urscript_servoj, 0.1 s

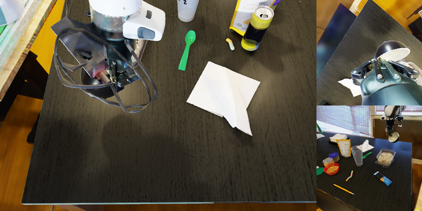R joints -12 16 -13 -121 -12 137 -67, 514 -269 165, -7 -19 -98, -79 61 -7, 7. Camera 682 -561 696, -11 44 -89, 97 23 0
servoj([-0.2036, 0.2719, -0.2227, -2.1123, -0.2107, 2.3838, -1.1614])
rq_move(234)

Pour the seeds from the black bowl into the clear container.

servoj([-0.1569, 0.1189, -0.1439, -2.2803, -0.2539, 2.4254, -1.3671])
rq_move(255)
